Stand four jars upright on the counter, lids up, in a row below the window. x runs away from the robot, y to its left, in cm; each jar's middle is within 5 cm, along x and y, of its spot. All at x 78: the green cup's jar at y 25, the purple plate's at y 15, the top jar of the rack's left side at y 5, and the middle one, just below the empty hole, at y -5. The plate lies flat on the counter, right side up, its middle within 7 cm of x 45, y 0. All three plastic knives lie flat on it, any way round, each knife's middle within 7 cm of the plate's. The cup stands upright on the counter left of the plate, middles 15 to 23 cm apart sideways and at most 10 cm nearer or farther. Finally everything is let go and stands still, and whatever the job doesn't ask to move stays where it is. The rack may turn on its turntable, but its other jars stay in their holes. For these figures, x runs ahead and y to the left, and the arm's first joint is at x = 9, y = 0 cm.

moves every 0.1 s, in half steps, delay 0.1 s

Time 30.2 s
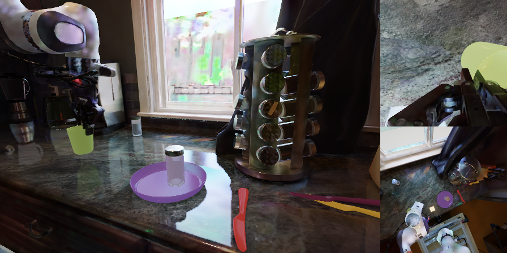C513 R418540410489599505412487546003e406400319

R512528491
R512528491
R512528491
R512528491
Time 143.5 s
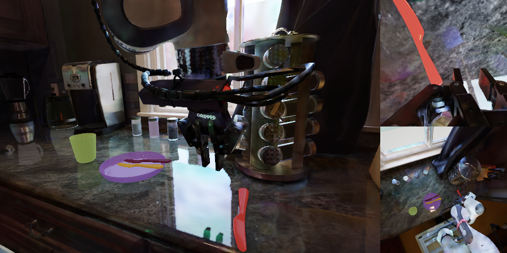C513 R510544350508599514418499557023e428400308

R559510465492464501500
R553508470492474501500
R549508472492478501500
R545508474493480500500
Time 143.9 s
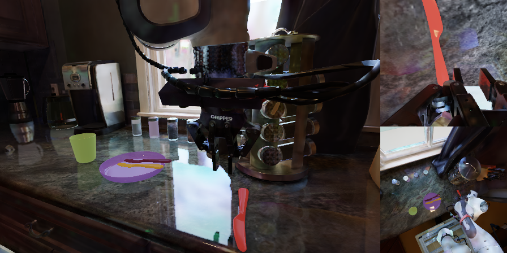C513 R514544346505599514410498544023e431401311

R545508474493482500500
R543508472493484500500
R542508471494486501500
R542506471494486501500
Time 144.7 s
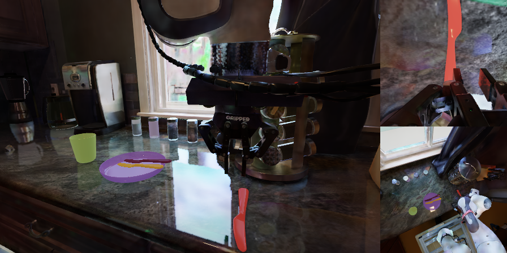C513 R519544344502599512405498530023e434402315

R526508479
R524506481
R524506481
R522504484
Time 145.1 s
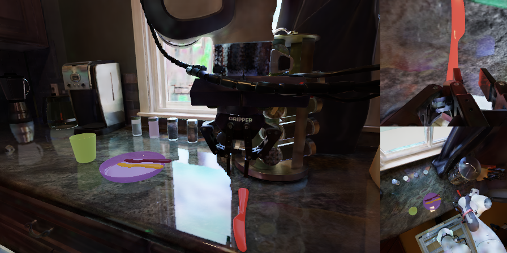C513 R520545343502599512404498528023e434402316

R516504489
R507504498
R502502504
R499500504
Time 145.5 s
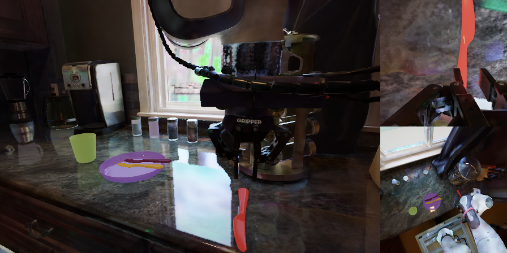C513 R523545341502599510404499528023e436402317

R498498503
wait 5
R496498502
R496498502
R498512509500500500537
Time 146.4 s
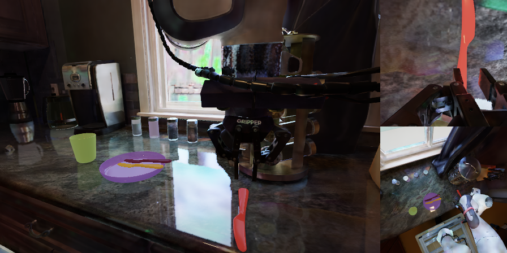C513 R523545341502599510404499528023e436403318

R500524517500500500537
R503540522500500500534
R508554523498500499525
R515560516495500496517
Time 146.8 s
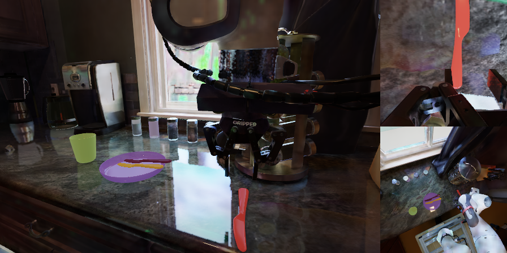C513 R521547345501599513404497529047e437403320

R520562510492498497509
R522548501492498497500
R522544497494498495500
R522540494495500496500
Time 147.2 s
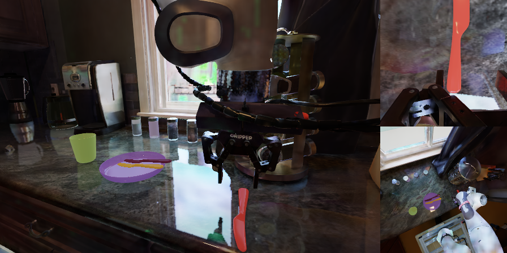C513 R521554348500599512404497529060e441406327

R519532494
R519530492495498496500
R518528493496498495500
R516530492496498495500
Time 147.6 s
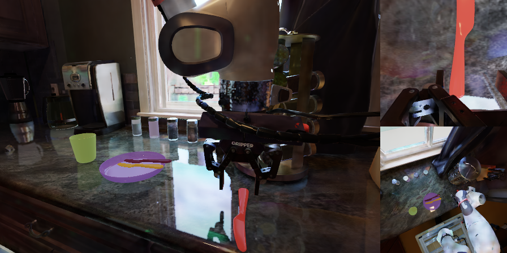C513 R522557348500599512404496529060e444408330

R514526491496498495500
R514528491495498496500
R514528491495500496500
R516524492495500496500
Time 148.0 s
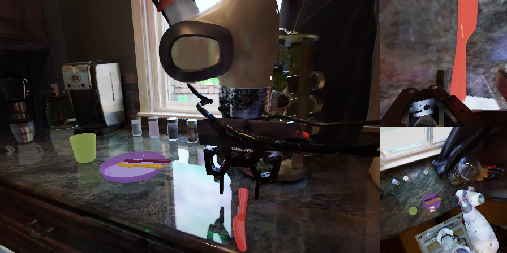C513 R522560348500599512404496529060e445409331

R516520492496500495500
R516516492496498495500
R514512491496498495500
R514510491496498495500
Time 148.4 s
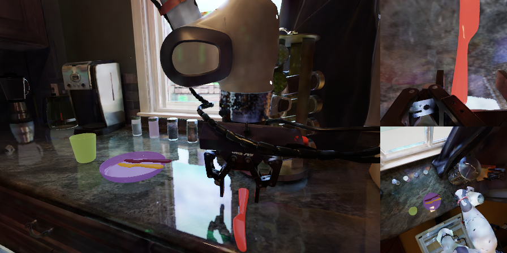C513 R522561348500599512404496529060e446410332

R513510492495500496500
R510510493
R508508496
R504506498
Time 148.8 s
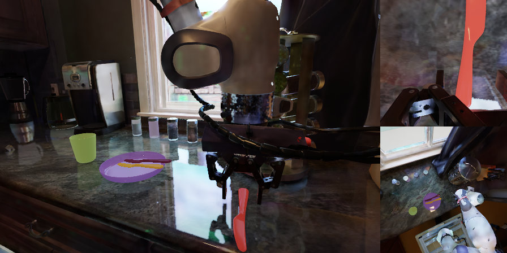C513 R523562347501599511404498529060e447411333

hold
hold
R499496502
R499496502
